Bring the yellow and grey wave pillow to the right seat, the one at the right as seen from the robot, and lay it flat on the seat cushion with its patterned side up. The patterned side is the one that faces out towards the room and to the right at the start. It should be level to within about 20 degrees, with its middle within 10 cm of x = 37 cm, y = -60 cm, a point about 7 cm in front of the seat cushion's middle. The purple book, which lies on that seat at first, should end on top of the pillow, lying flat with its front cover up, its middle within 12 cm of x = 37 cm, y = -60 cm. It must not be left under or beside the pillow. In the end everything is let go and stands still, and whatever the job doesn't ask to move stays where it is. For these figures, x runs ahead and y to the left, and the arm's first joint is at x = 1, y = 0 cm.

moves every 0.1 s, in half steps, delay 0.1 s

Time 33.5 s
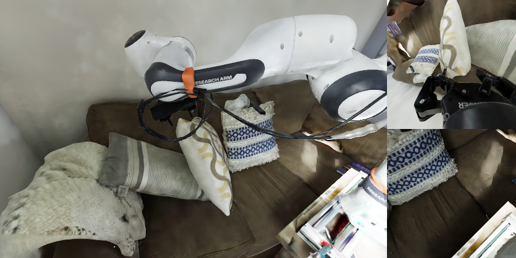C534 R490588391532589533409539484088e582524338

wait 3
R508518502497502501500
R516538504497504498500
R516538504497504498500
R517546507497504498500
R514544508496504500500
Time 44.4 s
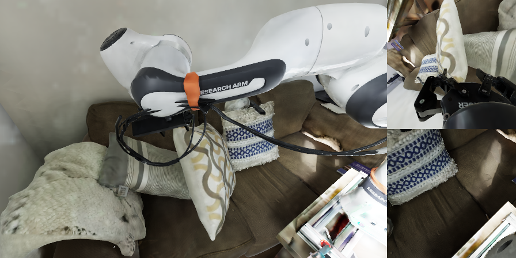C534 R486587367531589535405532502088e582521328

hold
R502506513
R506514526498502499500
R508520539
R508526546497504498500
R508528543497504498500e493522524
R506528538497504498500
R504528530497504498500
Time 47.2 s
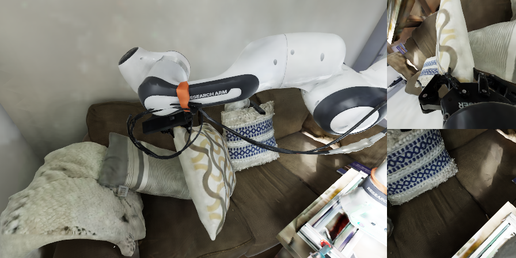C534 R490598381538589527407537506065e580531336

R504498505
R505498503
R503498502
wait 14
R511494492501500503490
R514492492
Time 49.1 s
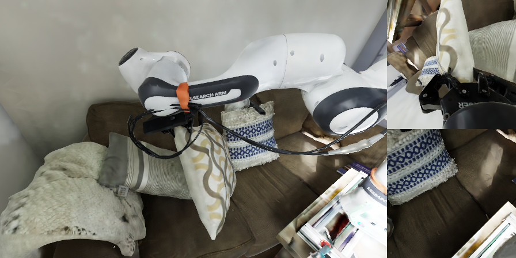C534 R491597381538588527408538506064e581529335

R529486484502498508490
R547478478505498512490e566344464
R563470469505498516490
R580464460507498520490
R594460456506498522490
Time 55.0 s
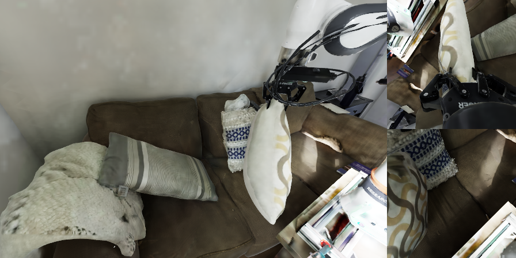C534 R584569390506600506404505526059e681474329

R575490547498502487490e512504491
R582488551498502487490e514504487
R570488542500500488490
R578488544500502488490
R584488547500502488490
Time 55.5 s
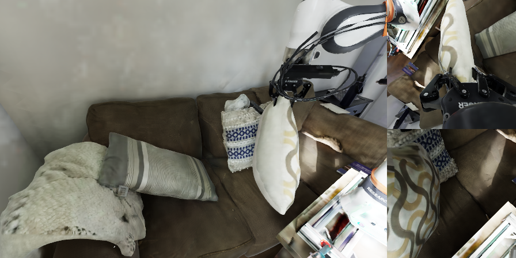C534 R595570398510599504404509527059e682475327

R572490539500500488490
R578490544500500488490
R582490546498500487490
R571490538500500488490
R577490543498500487490
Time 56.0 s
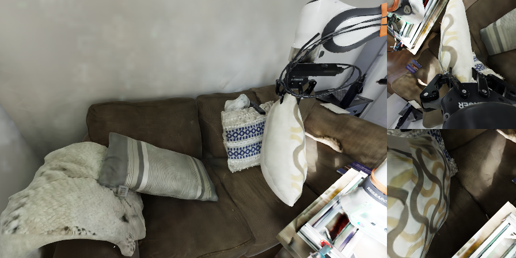C534 R607570406513599503405512528059e684475326

R581490548499500486490
R570490542499500486490
R576490548497500485490
R581492552498500483490
R568494545498500483490e476492505
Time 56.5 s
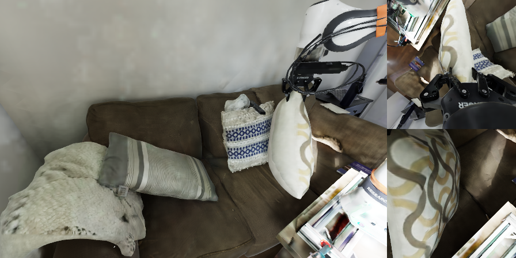C534 R618570414516599502405515528059e685475326

R573496553496498482490e466488508
R577498559496498479490
R566498553497498480490
R571500558497498477490
R569500557497498477490
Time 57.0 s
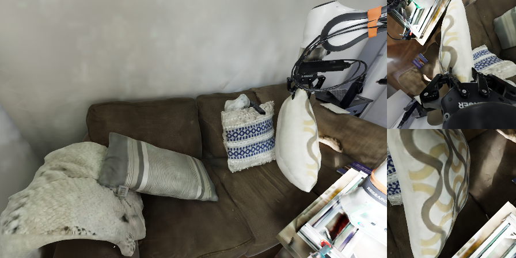C534 R628570422520598501406519528058e682475327

R565500555497498477490
R561498551498498478490
R554496547497498480490
R548496541497496480490
R544496536498496483490
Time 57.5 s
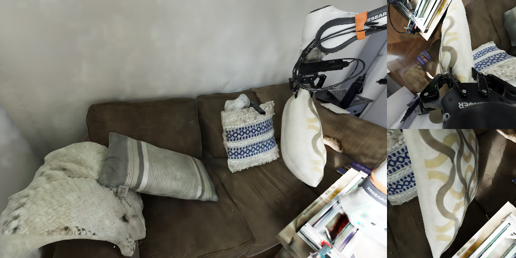C534 R636572429525597499407524526058e677473330

R536494530498498483490
R534494526500498484490
R534494526500498484490
R534494526500498484490
R535494527500498484490
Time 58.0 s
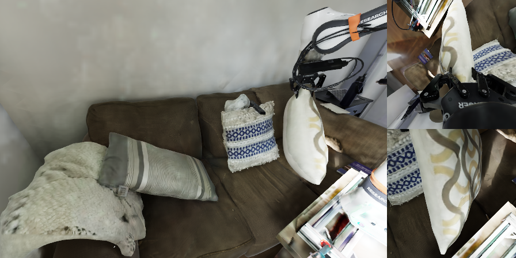C534 R639572432527596499407527525058e675473332

R535494527500498484490
R530494524501498487490
R526492519501498487490
R522492517501498487490
R521492516501498489490
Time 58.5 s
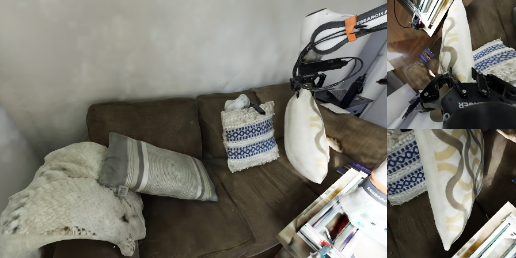C534 R641572433529596498407528525057e673473333

R520492514501498489490
R520492514501498489490
R516492512501500489490
R512494507499500493490
R506496501498500495490
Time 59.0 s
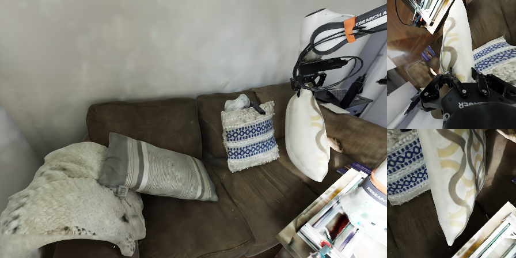C534 R643572435532595500408531524057e672473333

R502498497
R498498495
R497498496
R497498496
hold
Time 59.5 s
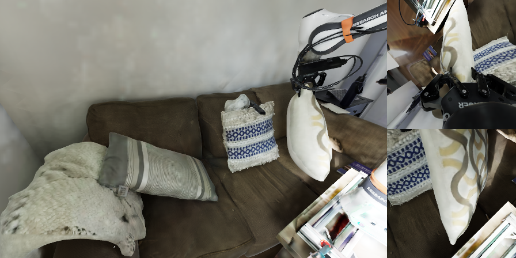C534 R643571436534594499409533524056e671473334

hold
hold
R513504510500498500490
R527506522499496497490
R544512541498494495490
R551516556498490495490
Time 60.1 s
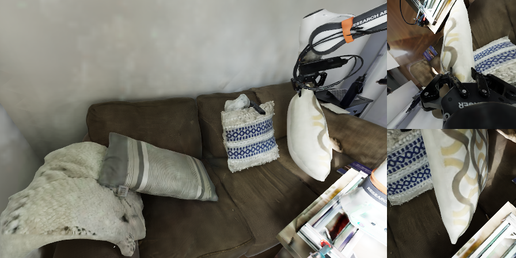C534 R645572436534594499409534523056e671473334

R554520572498488492490
R552524582499486490490
R548526589500484488490
R545528592501484487490
R539530593500482488490
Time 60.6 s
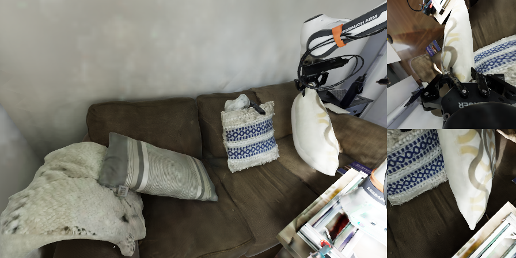C534 R657574448540592500409539514055e662473340

R539532593498482487490
R542532593498480487490
R548534594499480486490
R552534587501478487490
R556534580501478487490
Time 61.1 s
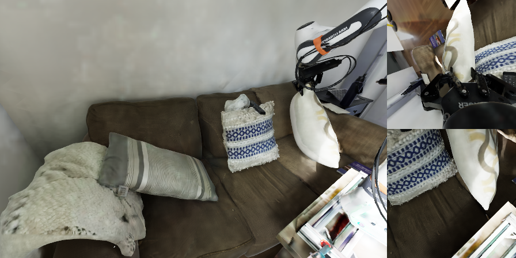C534 R664578462547588504412547502054e649475348

R560532568501476489490
R562530558500476491490
R567528545501476494490
R569524537503476495490
R572524527504474493490
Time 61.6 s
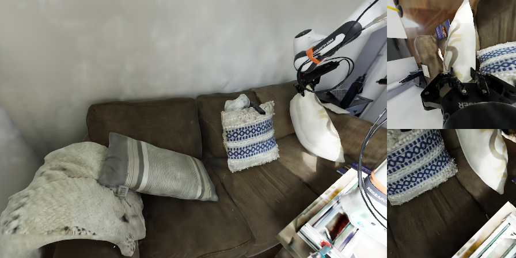C534 R672581470551585510415552489052e642478353

R575526517504472493490
R574528507505472496490
R572530502504472497490
R569528495504472500490
R567526492504470500490
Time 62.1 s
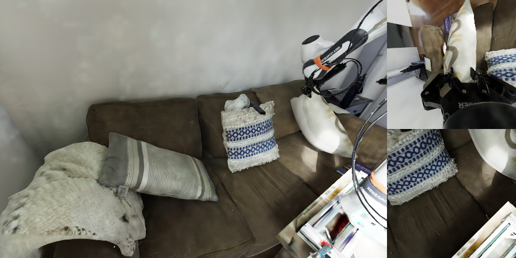C534 R686584473555581519423559475052e644478355

R561526489503470502490
R558524487504470505490
R537520487505478507490
R532518488505480507490
R526516490505480507490
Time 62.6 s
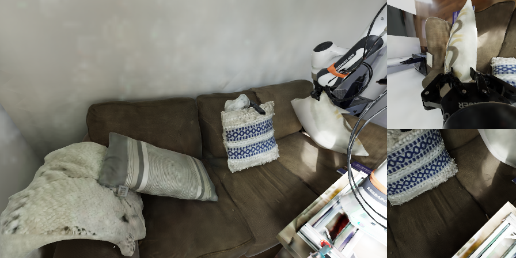C534 R697587472556579527430562465051e648477354

R526516491505480507490
R521514491505484507490
R518512492505486507490
R514512492505488507490
R513512493505488507490
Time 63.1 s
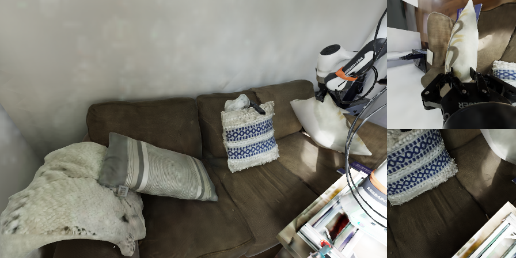C534 R702588471555578531434563459051e650477354

R515512494505488507490
R517512494507488508490
R515512494507490508490
R509510496504492509490
R502510497504494509490
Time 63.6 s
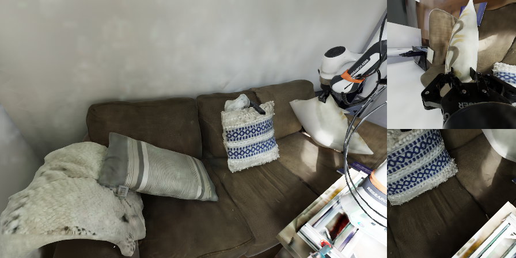C534 R705589470554577534436564457050e650477354

R498508499504494509490
R496508500506496510490
R497508498506496510490
R497506498504496509490
R497504498503498506490
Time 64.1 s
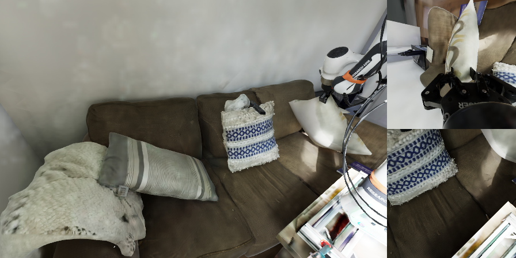C534 R705590470551578536436563456050e651477354

R496500500
R494498499
R494498499
R496498500
hold
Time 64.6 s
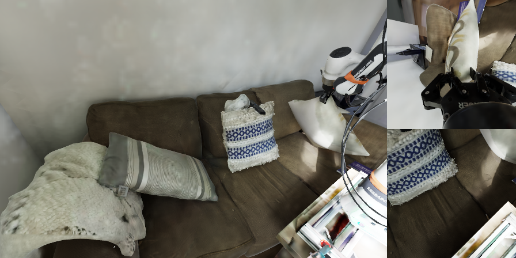C534 R705590470550578537435562456050e652477354

hold
hold
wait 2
R494516494500500491490
R490528490503500483490
R485542482506500478490
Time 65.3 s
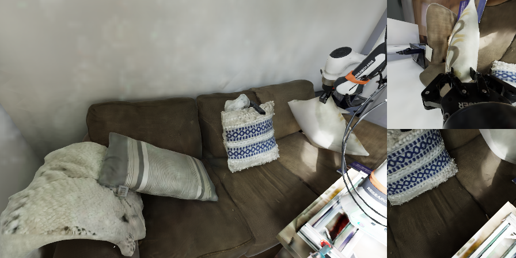C534 R703591470551577538437563455050e651477354

R487550479506502473490
R491558474508502470490
R499562469505504466490
R509568459505504464490
R520572449504504461490
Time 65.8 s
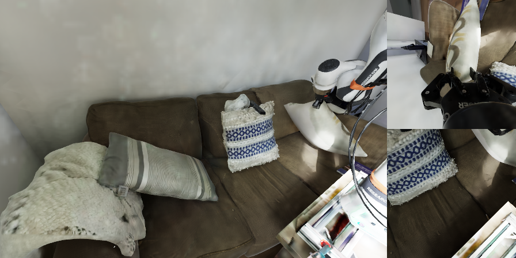C534 R694597466555571544444570456050e643479355

R533576438504504461490
R546578430504506461490
R559578423504506461490
R568578419503508463490
R578580415503510463490
